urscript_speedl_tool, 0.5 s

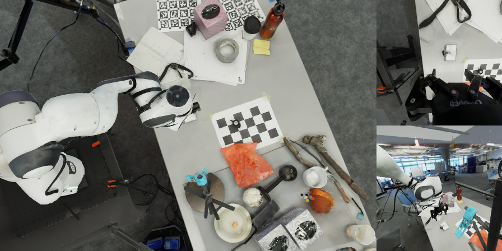R -35 1301 262, 1 100 2, 95 -2 31, 87. Camera 1465, -1 99 17, 100 1 0

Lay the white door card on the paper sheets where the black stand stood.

speedl(in_tool([0.000, 0.001, 0.003, -0.01, 0.01, 0.00]), a=5)
rq_move(0)
